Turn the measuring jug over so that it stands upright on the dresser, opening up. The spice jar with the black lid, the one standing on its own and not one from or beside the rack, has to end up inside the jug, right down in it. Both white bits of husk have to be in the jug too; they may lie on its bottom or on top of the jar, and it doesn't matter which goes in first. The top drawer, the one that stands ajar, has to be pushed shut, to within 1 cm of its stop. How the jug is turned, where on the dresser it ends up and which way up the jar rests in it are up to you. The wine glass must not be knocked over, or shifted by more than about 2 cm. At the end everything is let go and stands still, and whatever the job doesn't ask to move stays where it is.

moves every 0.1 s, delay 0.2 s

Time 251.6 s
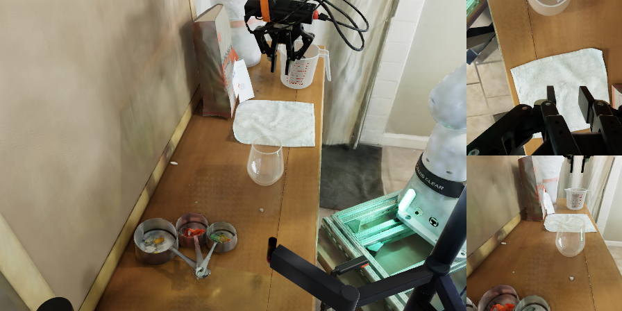C540 R529615460499600499406499535030e627521398

R504504461502505499500
R503506456502505498500
R504506465502505498500
R504508464502505498500
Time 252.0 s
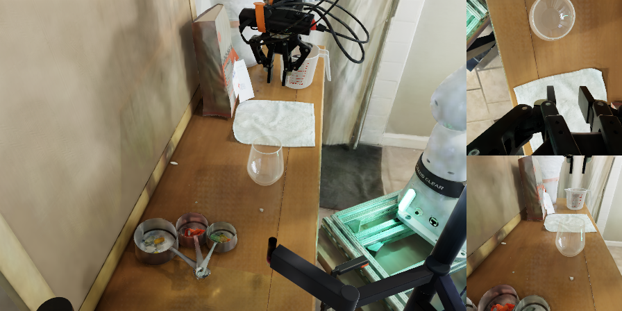C540 R526615448499600499406499535030e630522394

R503511464502505499500
R502514459502505499500
R503512468502504499500
R501515470503504500500
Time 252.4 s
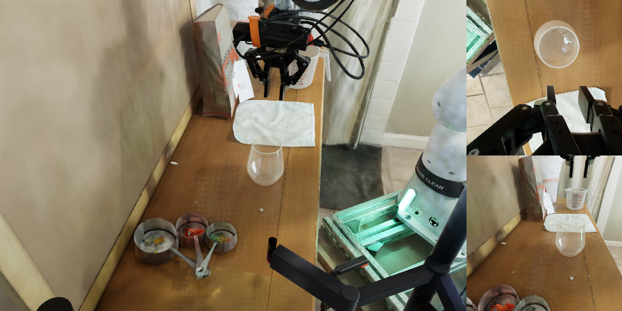C540 R524617436500600498407500536030e631523392

R500519470503505501500
R498524467503505501500
R499521474503504500500
R499526475502504500500
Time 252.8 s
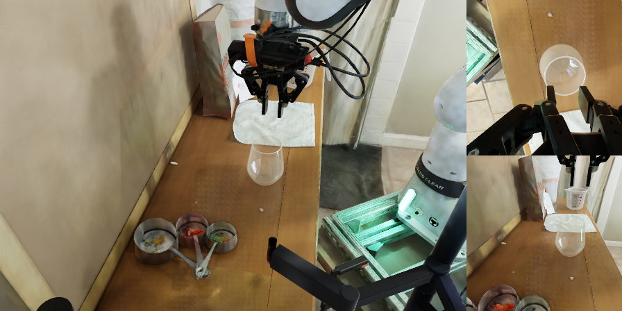C540 R522621425500600498407501536030e632524391

R497530476502504500500
R496536473501505500500
R498531478501505500500
R498535481501504500500
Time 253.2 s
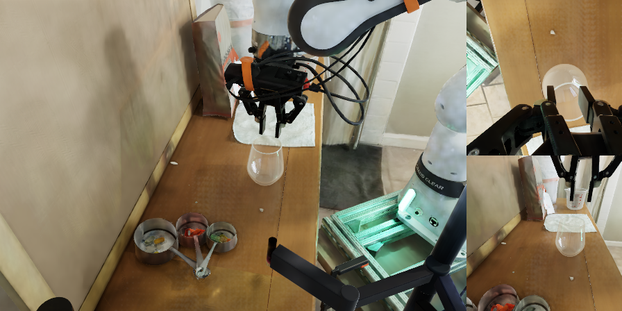C540 R520628417500600499407500536030e631524391

R498538483501504500500
R498545482501504500500
R499537487501504500500
R500540491501504500500
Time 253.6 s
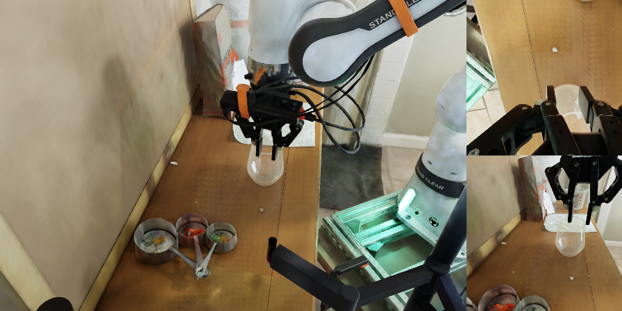C540 R519637409500600499407500537030e627523393

R499542495501504500500
R499546497501504499500
R500540499502504499500
R500536500501503499500
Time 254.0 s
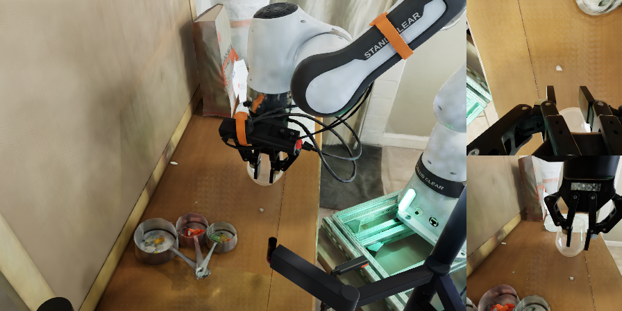C540 R518648405499600499407500538030e620521397

R500531501501503499500
R500528502501503500500
R500521502501503500500
R501519502501503500500
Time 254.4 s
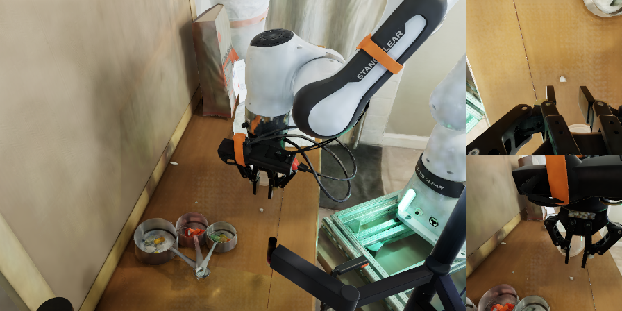C540 R518658404500600499408500538030e611520404

R501516502501503500500
R501515503502502500500
R502515503
R502514502
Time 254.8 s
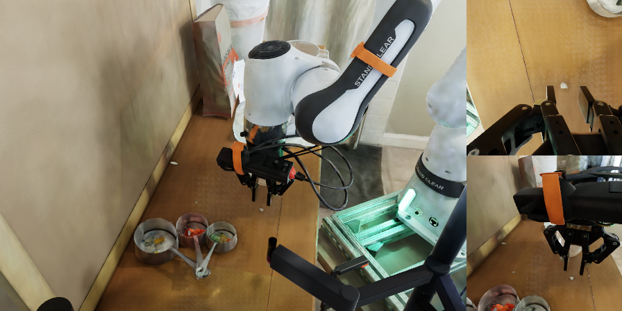C540 R518663403500600498408501539030e605520411

R502514502
R501513501
R501510501501503501500
R501507501500503501500
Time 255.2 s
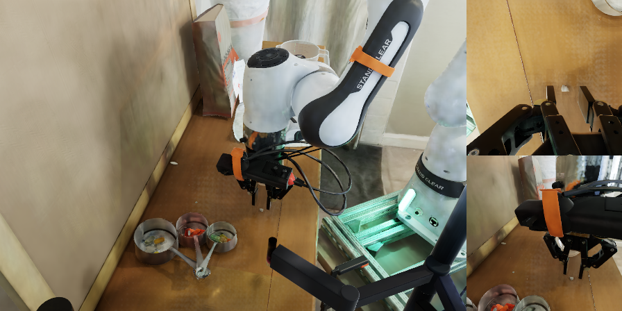C540 R518666404501600499408501539030e602521417

R501505503501503501500
R501503505
R501502506502502501500
R501502506
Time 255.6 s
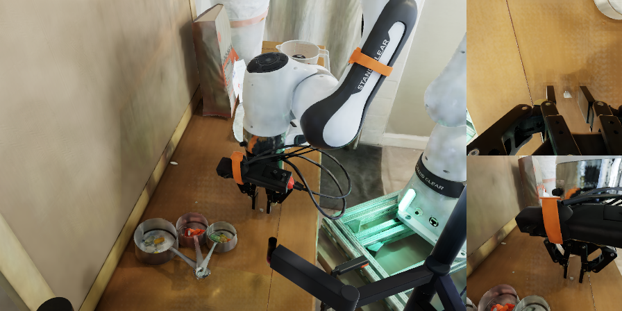C540 R518668402501600498408502539030e599521421

R501502505
R502501504
R501501502
hold
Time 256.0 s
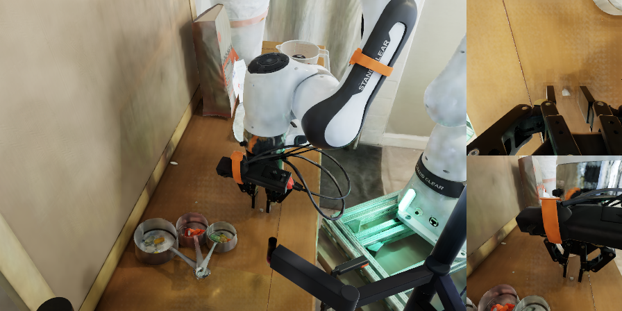C540 R518668403500600499409500541030e599522421

hold
hold
hold
R500502500
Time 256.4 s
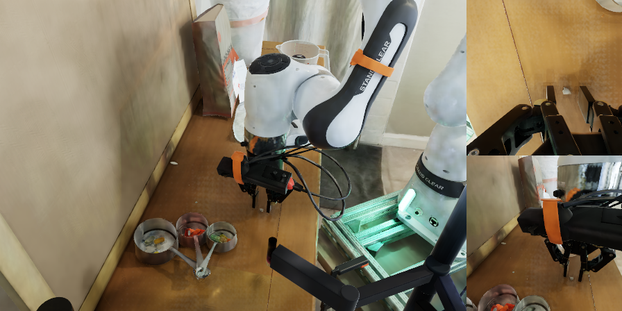C540 R518668404500600500409500541030e599522421

R500505500
R499507500
R500508498
R500509496
R500507494
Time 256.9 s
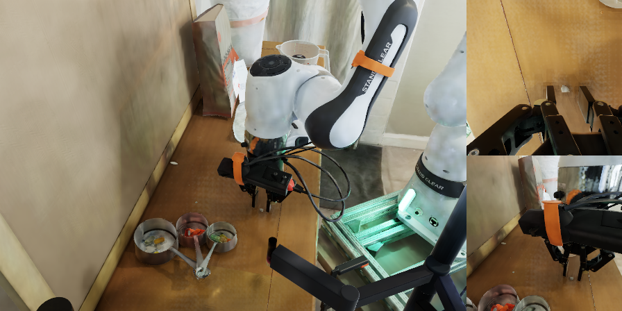C540 R518669405499600502409499541030e599522423

R500506494
R499504495
R499502495
R499501496
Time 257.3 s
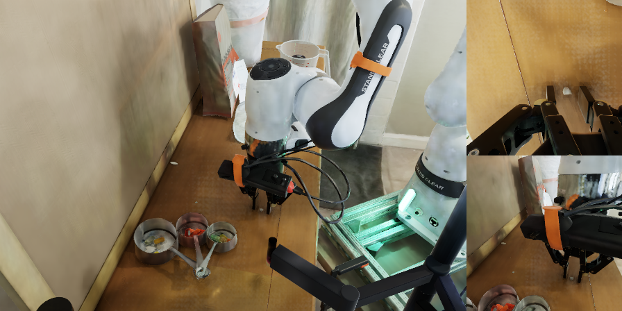C540 R518671405500600501409499541030e597523426

R499501496
R499501496
R499501496
R499501496
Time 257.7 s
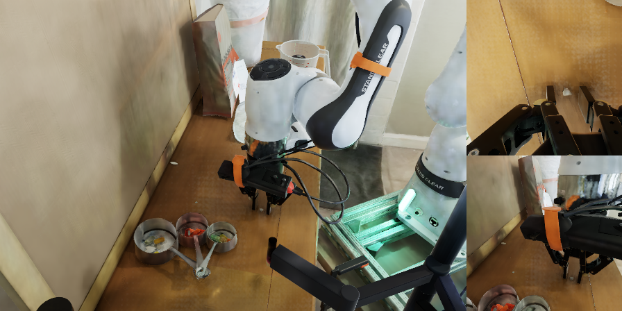C540 R518671405499600501409499541030e596523426

R500501497
R500501497
R500501498
R501501498
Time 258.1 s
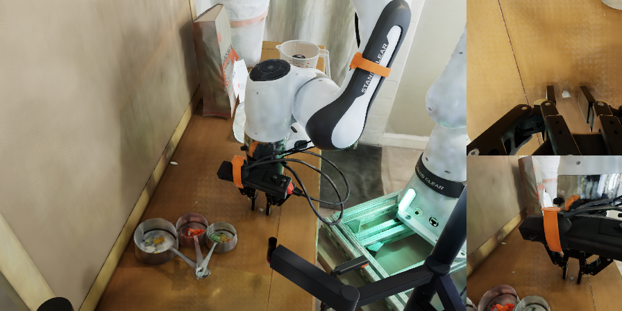C540 R518671404499600501409499541030e596523426

R501501499
R501501499500500499470e499501502
R501501499500500499470
R502501499500500499473
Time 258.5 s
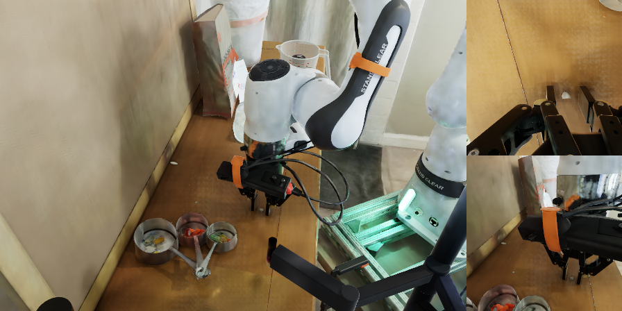C540 R517671404499600500409499541029e596523426

R500500500
R500500500500500500509
R501499501500500500514
R501500501500500500513
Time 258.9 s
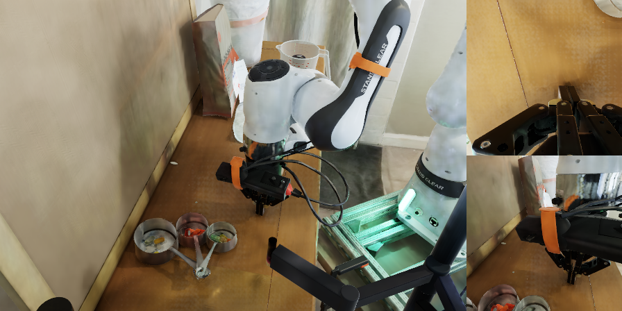C540 R517671403499600500409499541005e596523426

R501499502
R501499503
R501499503
R501499503
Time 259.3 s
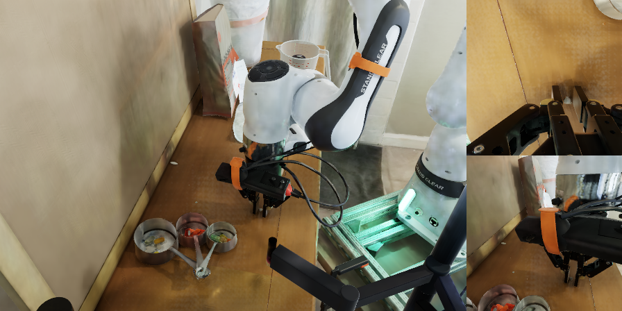C540 R517671402499600499409500541019e596523427

R501498506501500500495
R502498508501500500495
R502498509
R502499508
R502499507
R503499506
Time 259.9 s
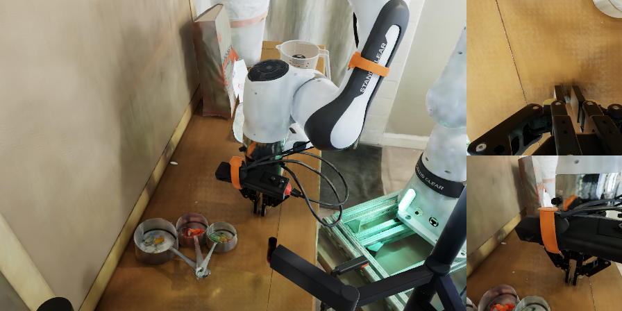C540 R517671403499600499409500542014e596523427

R503499506
R503499506
R503499506
R502499506
R502499505
R501499503
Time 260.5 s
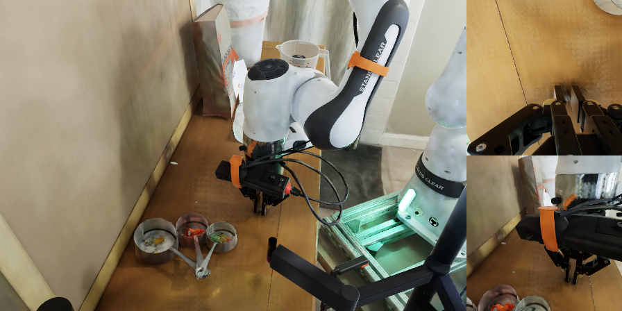C540 R517671404500600499409500542014e596523427

hold
hold
hold
R498499498
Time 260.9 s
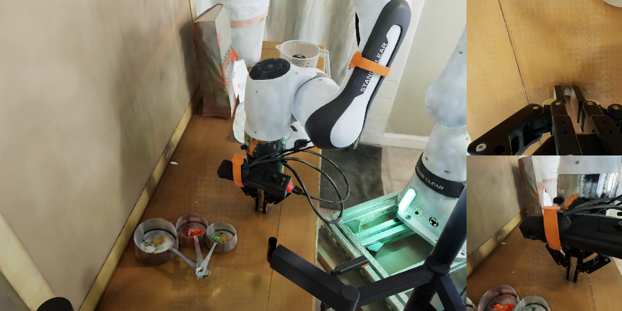C540 R518671405500600500409500541014e597523426

R498500498
R498500498
R498500498
R498500498
R498500498
R498500498
R498500498
R498500498
R499500499
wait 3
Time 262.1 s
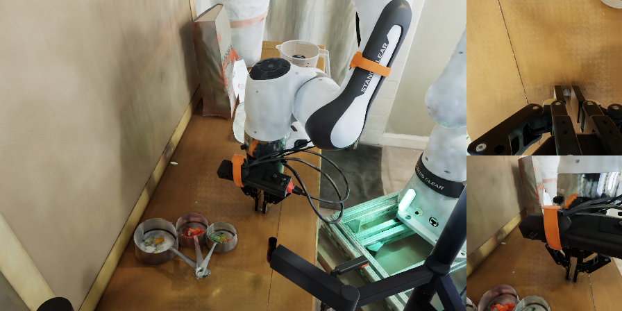C540 R518671405499600500409499541014e597523426

R499501500499500500506
R499500500499500500506
R499500500499500500505
hold
R500501500
R500502500
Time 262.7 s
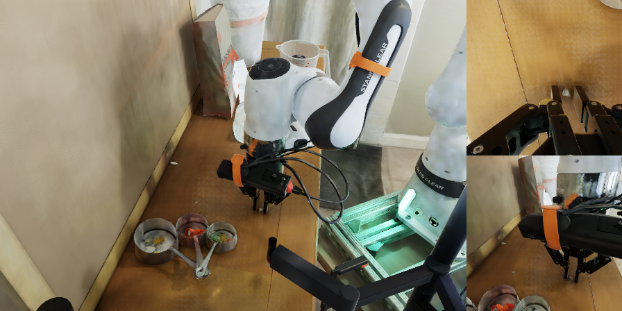C540 R517671405499600500409499541020e597523426

R500502500
hold
hold
hold
hold
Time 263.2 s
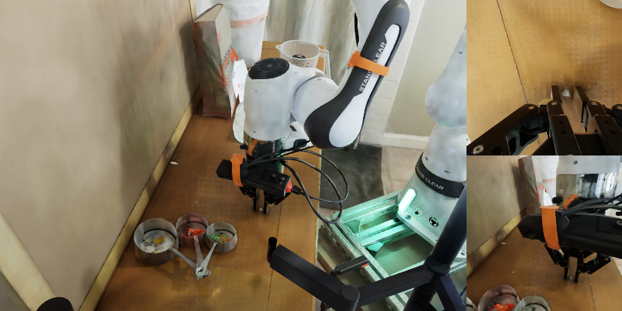C540 R517671405500600500409500541020e596523427

R500501500500499500495
R500500500500500500495
R500500500500500500481
R501500500500500500485
R501501500500500500487
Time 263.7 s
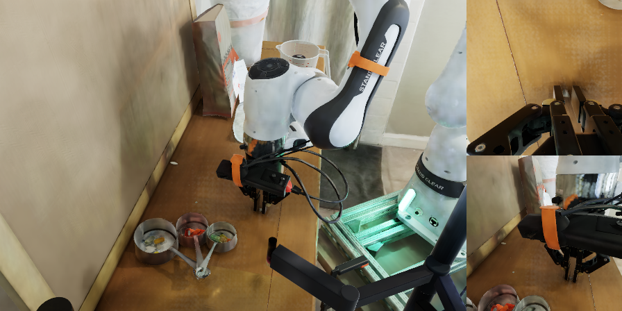C540 R517671405499600500409500541014e596523427

R501500500500500500493
R501500500500500500493
R501500500500500500493
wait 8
R501488501
R501476501
R502459508502500500493
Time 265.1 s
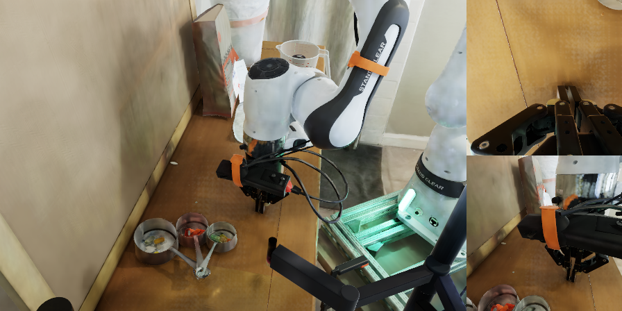C540 R517671404499600499409500541007e597523425

R502458514506499500493
R503441518509498501493
R503428520509498501493
R504415523507498501493
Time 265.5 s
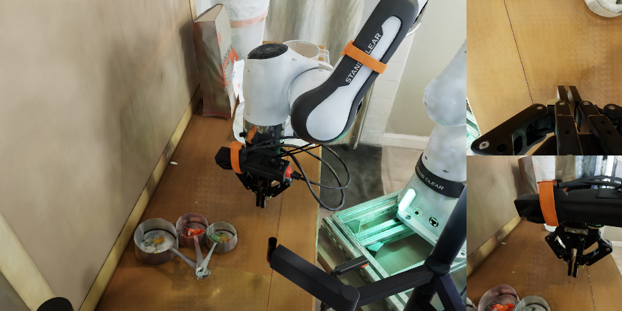C540 R518664404500600493409503542007e605521413

R503432517505498502493
R507434522503498501493
R512437527
R516437540
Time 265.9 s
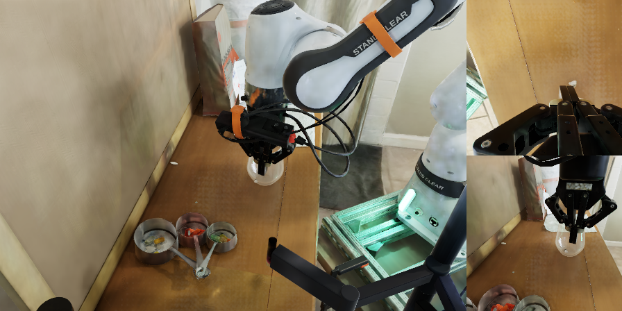C540 R517645411499600500409499542001e621522395

R517437549
R500500500500500500500
R500500500500500500500
R500510490
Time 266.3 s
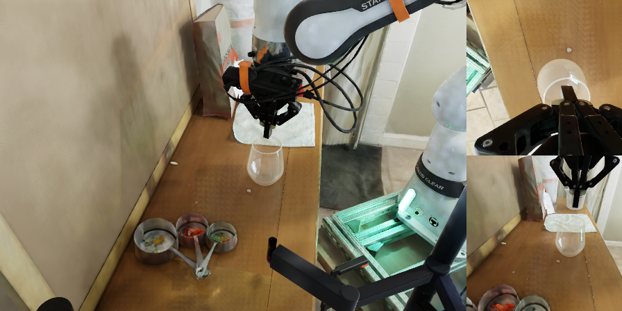C540 R520630423497600500409497542000e629524389

R502501496
R500498499
R500498499
R488502491499504499514
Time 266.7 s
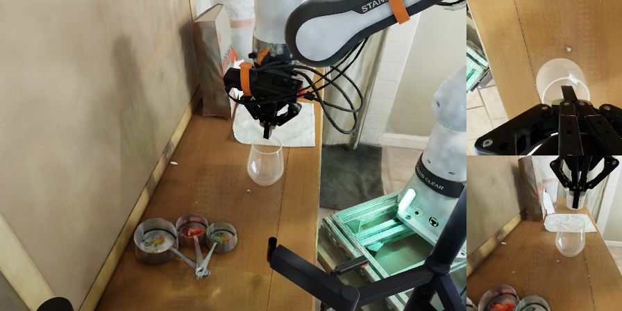C540 R520631422497600501409497541000e629524389

R476506483499506498512
R469508479499507498509
R464515478499509497510
R461521479499510496509
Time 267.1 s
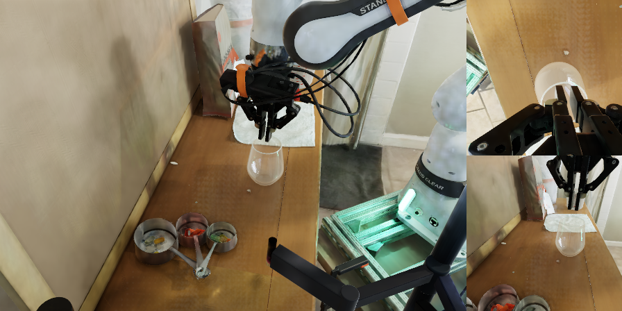C540 R517632420497600501410497544012e627523390

R465522482498509496510
R471530485498509496507
R477536489498509497500
R483534492499508497500
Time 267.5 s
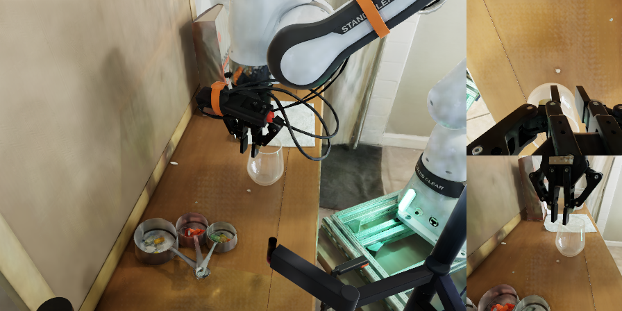C540 R509638415499600503414498551022e616521397

R489538494499507497500
R492540496499507497500
R493535496499506498500
R496533496498506498500
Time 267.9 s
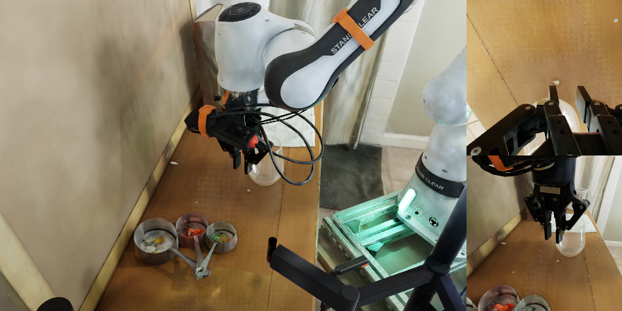C540 R507650414503600506417499556025e605521411

R498530498499505497500
R497520499500504498500
R498516500502503497500
R498512502504502497500
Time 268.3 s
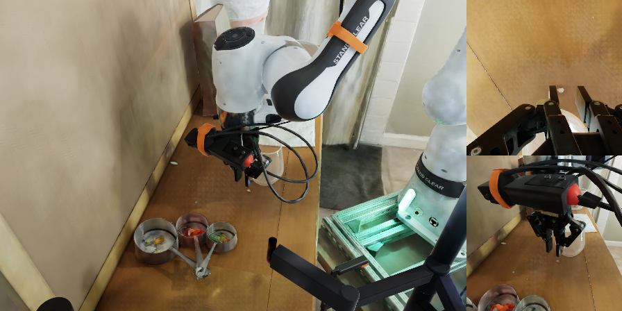C540 R508660415506600507420501560025e597523427

R499511505505502497500
R499507505505501497500
R499505506504501497500e490504500
R498504507505501497500e491503498
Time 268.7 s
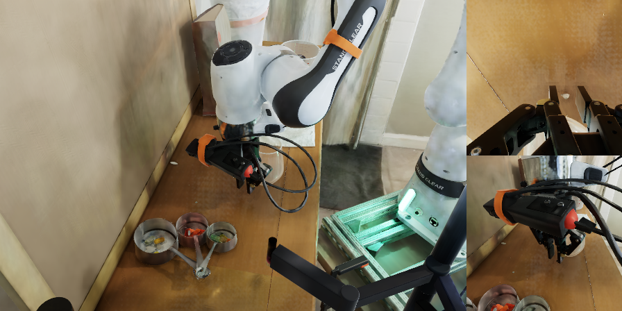C540 R509665415508599509420501560025e593525433

R499503508505501497500
R500503507506501497500
R500504508506501497500
R500504508505502497500
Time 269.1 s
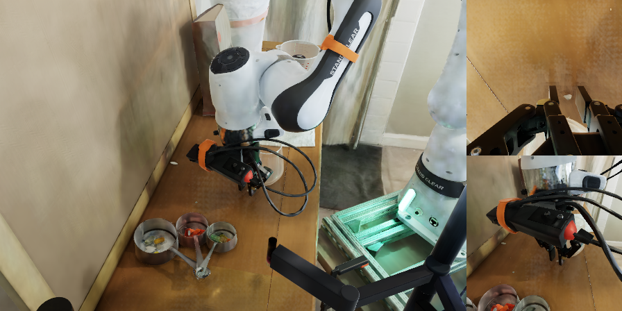C540 R510667416511599511420502560025e591526434

R498502506504502498500
R497500505503502499500e495502498
R496499504503501499500e496501497
R496498504503501499500
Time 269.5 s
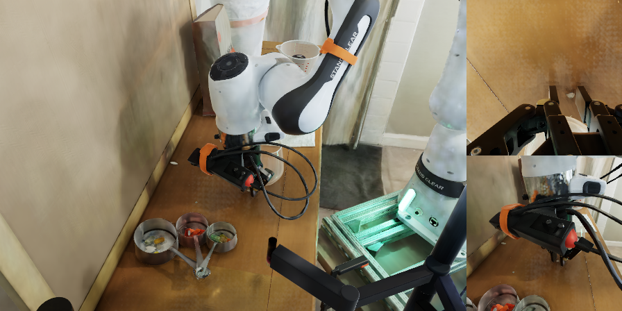C540 R511669417512598513420502560025e589527434

R496497503
R496496503
R497496503
R498498503
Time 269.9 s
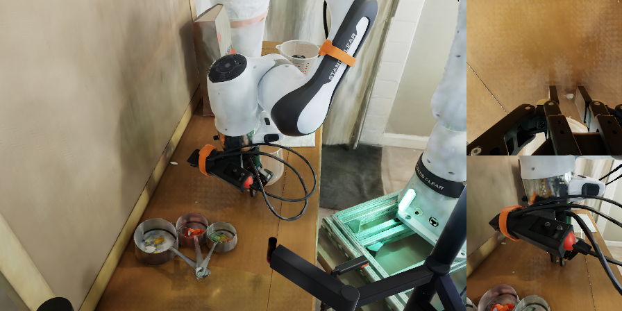C540 R511669418513598514420502561025e589527433

R499499502
hold
hold
hold
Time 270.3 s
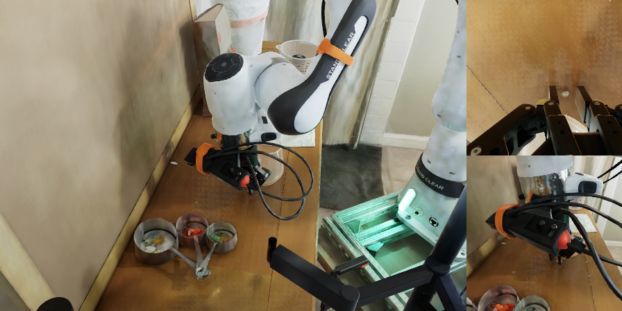C540 R510668418514598515421501561025e589527433

hold
R503502501
R505503503
R505505503
R505506502
R504507501
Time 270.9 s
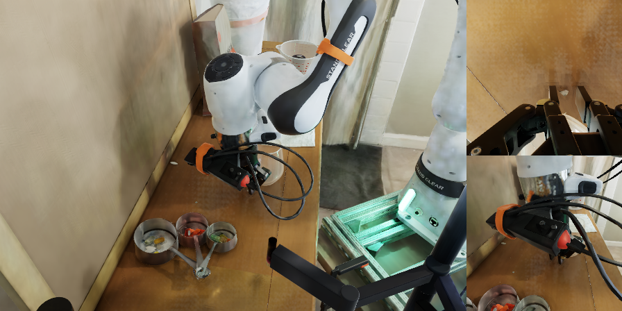C540 R510668419514598516421501561025e588527433

R503507500
R503506499e499499494
R502504498e500498493
R501502497
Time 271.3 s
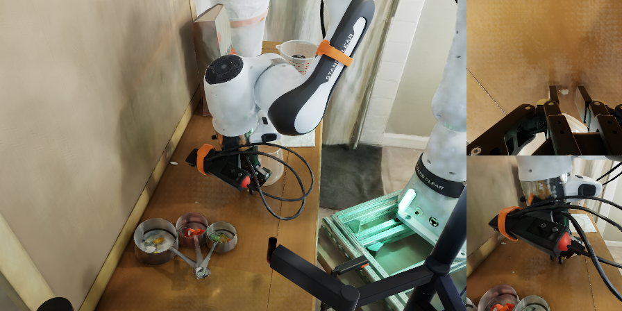C540 R511670420514598516421501561025e588527434

R500500496
R500499497
R500499497
R501499497
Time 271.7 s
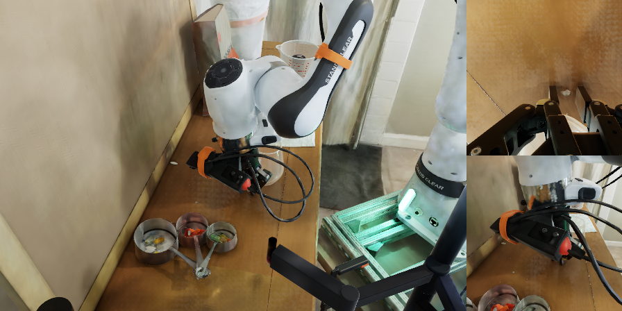C540 R511670420515597517421501561025e587528433

R502499499
R503499500
R503499501
R503499501
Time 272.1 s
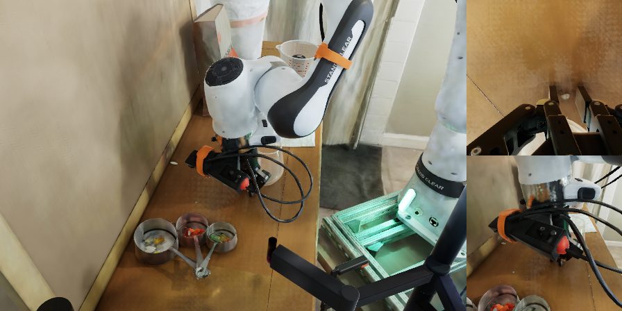C540 R511671419514598515422501562025e587527433

R502499501
hold
hold
hold
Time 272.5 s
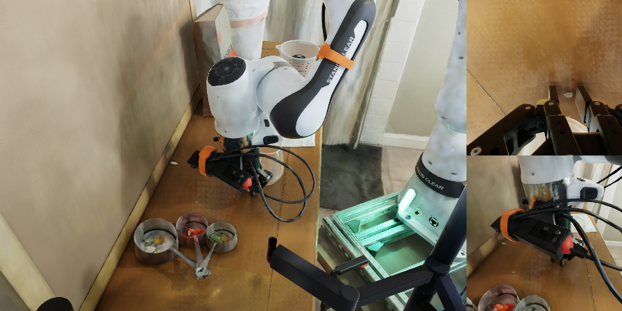C540 R512670419514598515421501561025e588527432

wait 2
R499500500500500500491
R499500500500500500491
R499500500500500500493
hold
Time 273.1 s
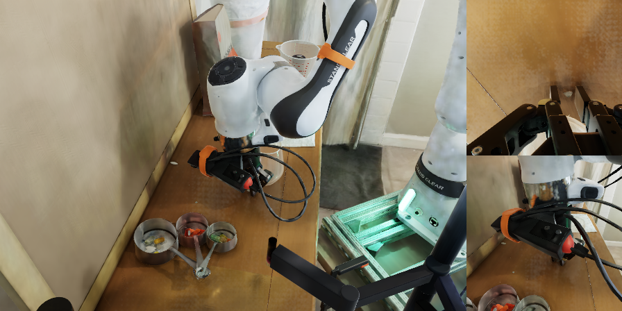C540 R512670419514598516421501561019e588527432

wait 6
R499500500500500500493
R499500500500500500493
R499500500500500500495
hold
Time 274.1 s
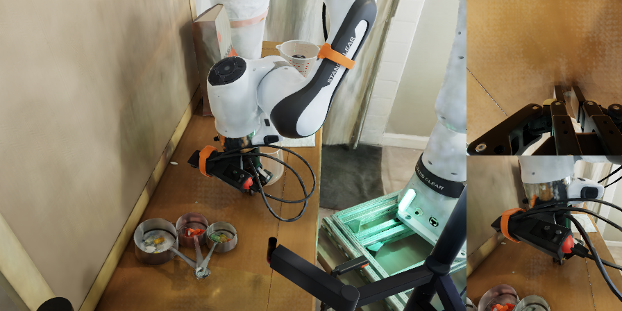C540 R512670419514598516421501561011e588527432

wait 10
R499501500
R499502499
R494502498
R490502496
R484502494
R481503492e483509500
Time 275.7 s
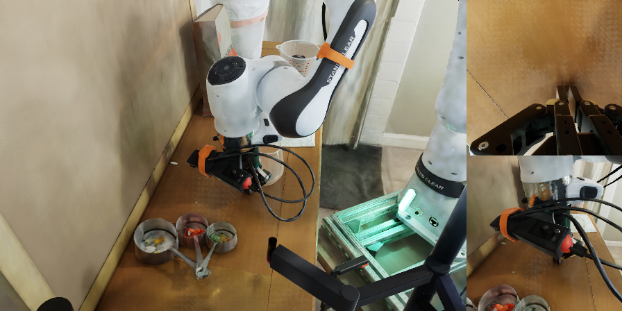C540 R511670419513598516421501561008e588527432

R479503492e481510499
R480503492
R485503492
R488503494
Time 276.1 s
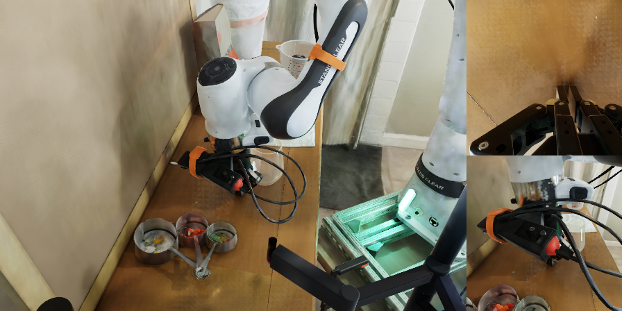C540 R505670417512598515420500560008e585529432

R490503495
R491503496
R491503496e490505494
R494503498501503499500e492503492
